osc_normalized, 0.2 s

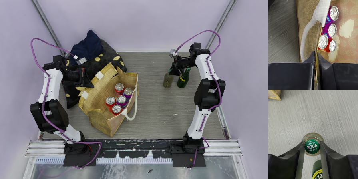R 439 -234 163, 21 77 -60, 96 -28 -2, 31. L 306 242 209, 27 -75 -61, -41 -66 63, 4. Camera -175 -2 971, 51 0 -86, 0 -100 0

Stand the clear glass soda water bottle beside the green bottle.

[0.003, 0.005, 0.007, 0.014, -0.007, 0.003, -0.62, 0.000, 0.000, 0.000, 0.000, 0.000, 0.000, 1.00]
